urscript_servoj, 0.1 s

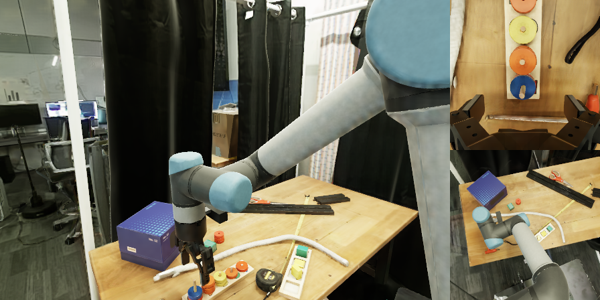R joints -174 -76 116 -129 -90 101, 485 185 94, -1 0 -100, -100 8 1, 85. Camera 53 473 536, 71 -66 -25, -69 -73 -3
servoj([-3.0370, -1.3272, 2.0183, -2.2511, -1.5712, 1.7568])
rq_move(0)

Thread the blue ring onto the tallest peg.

servoj([-3.0339, -1.3462, 2.0081, -2.2325, -1.5756, 1.7602])
